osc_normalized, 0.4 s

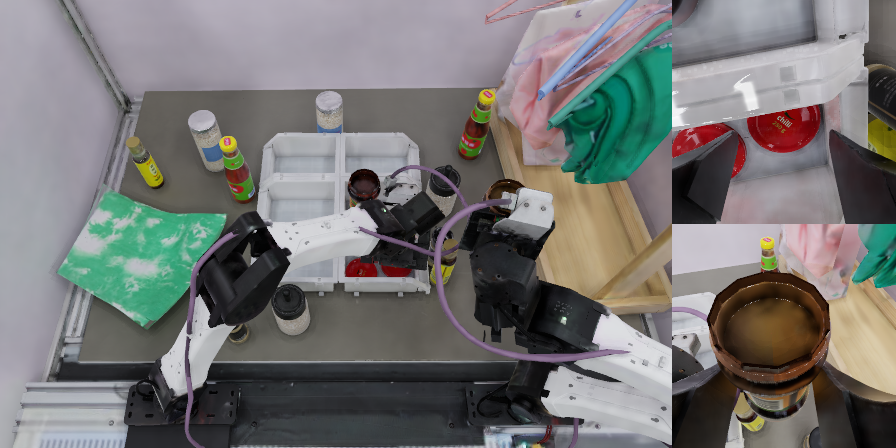R 232 -231 289, 96 -24 -11, -24 -97 0, 57. L 283 -93 38, 45 -15 -88, -17 -98 8, 73. Camera -166 7 969, 49 2 -87, 0 -100 -2

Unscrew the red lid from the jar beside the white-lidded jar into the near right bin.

[0.000, 0.000, 0.000, 0.000, 0.000, 0.000, 0.62, -0.003, -0.003, -0.001, 0.000, 0.000, 0.000, -0.68]
